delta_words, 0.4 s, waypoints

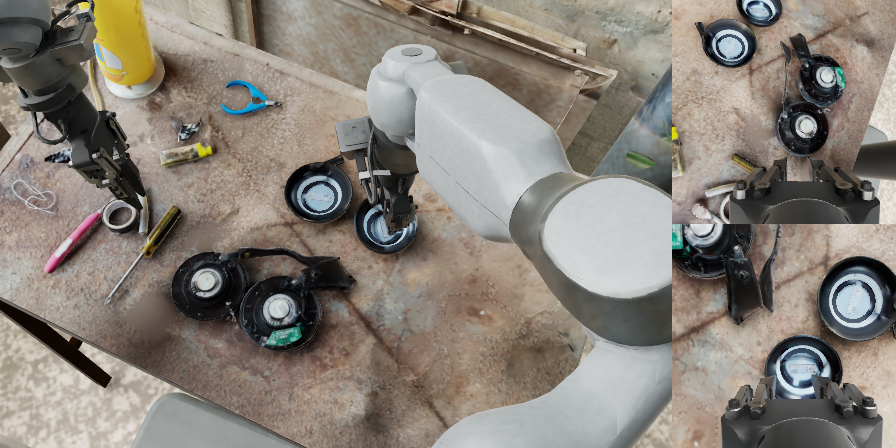R 77 899 449, -1 100 0, -18 0 98, 43. L -258 789 426, 33 90 -28, 2 -30 -95, 25. Camera 960, 0 90 44, 100 0 0

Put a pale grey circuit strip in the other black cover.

R left 1 down 23 away 12 tipaway 0 open 1 L right 0 tipaway 0 open 1
